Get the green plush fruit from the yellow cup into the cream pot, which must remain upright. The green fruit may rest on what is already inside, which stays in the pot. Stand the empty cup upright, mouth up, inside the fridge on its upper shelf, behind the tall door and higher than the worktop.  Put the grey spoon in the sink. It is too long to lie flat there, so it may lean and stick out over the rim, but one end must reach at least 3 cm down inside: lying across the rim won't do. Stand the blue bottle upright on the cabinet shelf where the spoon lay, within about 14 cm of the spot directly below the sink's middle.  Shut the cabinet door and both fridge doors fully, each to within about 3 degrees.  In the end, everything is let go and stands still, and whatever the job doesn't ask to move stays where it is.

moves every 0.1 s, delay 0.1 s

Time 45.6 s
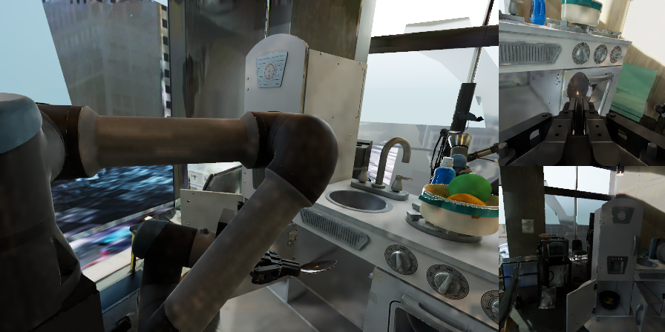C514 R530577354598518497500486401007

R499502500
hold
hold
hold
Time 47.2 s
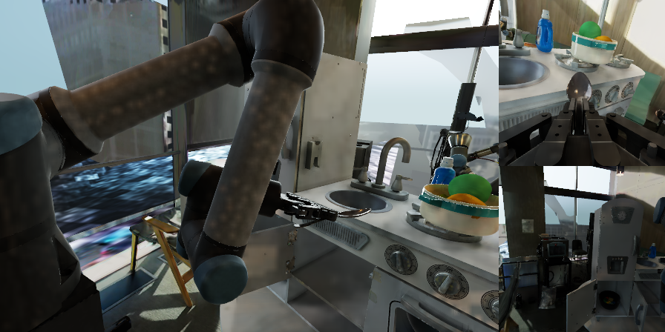C514 R550549365597523498502483401007

R510431513499500501493
R504438510499500502493
R500447506
R497460504499499501493
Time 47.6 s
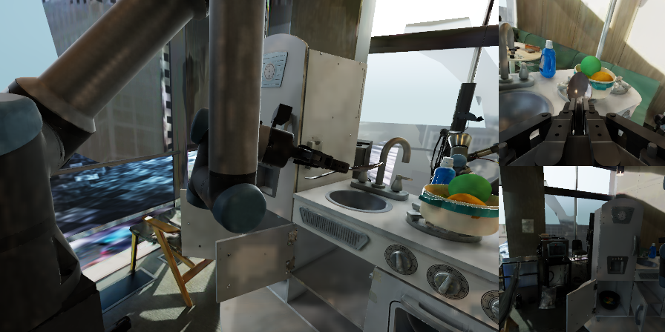C514 R554526370597525497502481402007

R497475502
R498488501
R500495500
R500498500
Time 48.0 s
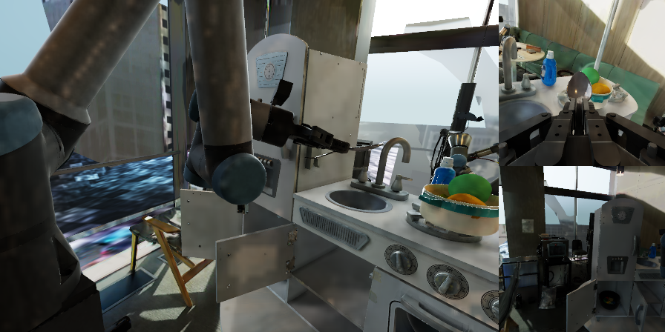C514 R553518371597526498503480402007

R500498500
R500498500
R500498500
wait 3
R502501502
R507507506499498503493
R514516513497495507493
R520526520496492512493
